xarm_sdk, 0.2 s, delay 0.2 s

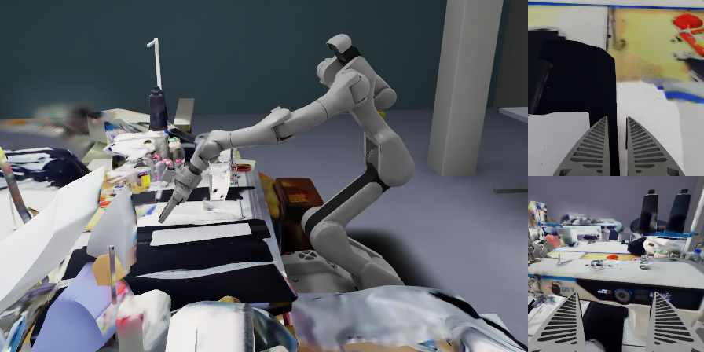R 345 -257 237, 93 0 -36, 0 -100 0, 119. L 749 84 36, 56 -7 -82, -10 -99 2, 29. Base. Camera 659 1861 847, -17 -92 -34, -98 18 0
right.set_servo_cartesian([345.1, -256.9, 236.5, -179.8, -69.1, 0.0])
right.set_gripper_position(840)
left.set_servo_cartesian([748.7, 84.3, 36.4, 178.5, -34.5, -4.8])
left.set_gripper_position(205)
base.move(0.0, 0.0, 0.0)

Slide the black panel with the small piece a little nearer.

right.set_servo_cartesian([345.1, -256.9, 236.6, -179.8, -69.0, 0.0])
left.set_servo_cartesian([747.9, 82.7, 27.4, 178.5, -34.4, -4.8])
left.set_gripper_position(215)
base.move(0.0, 0.1, 0.0)
